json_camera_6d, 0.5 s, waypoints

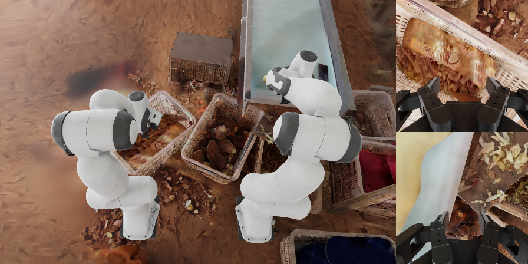R 439 -183 1202, 1 36 93, 14 92 -36, 47. L -269 -6 1277, -1 46 89, -29 85 -44, 70. Camera 1537, 1 -46 -89
{"right": {"position": [0.439, -0.183, 1.202], "rotation": [0.990, -0.132, 0.046, 0.140, 0.923, -0.358], "gripper": 0.047}, "left": {"position": [-0.269, -0.006, 1.277], "rotation": [0.956, 0.264, -0.128, -0.293, 0.847, -0.443], "gripper": 0.070}}

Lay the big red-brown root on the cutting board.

{"right": {"position": [0.320, -0.060, 1.269], "rotation": [0.825, 0.541, -0.161, -0.564, 0.779, -0.275], "gripper": 0.085}, "left": {"position": [-0.269, -0.006, 1.277], "rotation": [0.957, 0.263, -0.127, -0.291, 0.847, -0.444], "gripper": 0.070}}
